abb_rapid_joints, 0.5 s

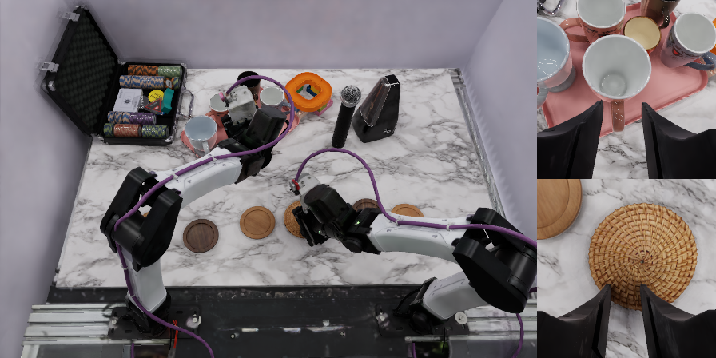R joints 51 84 36 -2 8 11, 220 -56 24, 51 41 -76, 61 -79 -2, 30. L joints -38 104 72 -7 -47 -39, 437 100 135, 87 24 -43, 33 -94 14, 40. Camera -165 47 947, 49 -1 -87, -1 -100 0
T_ROB_R: MoveAbsJ [50.9,83.7,36.2,-2.4,8.3,11.1], vmax, fine, tool0;
T_ROB_R: g_MoveTo 29.8;
T_ROB_L: MoveAbsJ [-38.1,104.3,72.3,-6.9,-46.7,-39.3], vmax, fine, tool0;
T_ROB_L: g_MoveTo 39.7;

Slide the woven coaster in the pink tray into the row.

T_ROB_R: MoveAbsJ [51.4,79.5,41.1,-18.3,8.1,12.2], vmax, fine, tool0;
T_ROB_R: g_MoveTo 34.1;
T_ROB_L: MoveAbsJ [-38.7,105.3,72.2,-6.0,-48.6,-39.5], vmax, fine, tool0;
T_ROB_L: g_MoveTo 39.3;
